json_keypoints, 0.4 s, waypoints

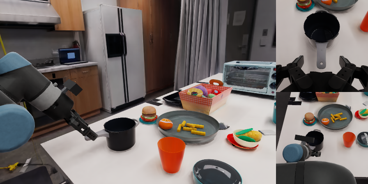R 329 166 91, 59 -5 -81, -8 -100 0, 85. Camera 154 -330 356, 59 76 -27, 78 -62 -5
{"arm": {"points": [258.7, 171.4, 188.5, 333.0, 217.7, 91.2, 324.9, 113.3, 91.7]}}

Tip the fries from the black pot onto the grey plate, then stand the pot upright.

{"arm": {"points": [259.4, 171.8, 222.7, 334.2, 218.4, 125.9, 326.1, 113.8, 126.1]}}
